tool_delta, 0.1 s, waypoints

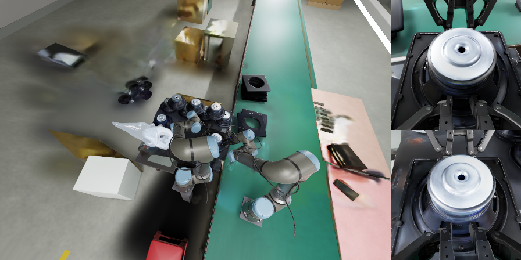R 246 1190 638, -52 82 23, 40 0 92, 32. L 131 1189 688, 53 82 -23, -40 0 -92, 32. Camera 1304, 1 84 55, 100 -1 0

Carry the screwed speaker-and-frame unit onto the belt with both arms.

R486498491500501501501 L513502510500500501501
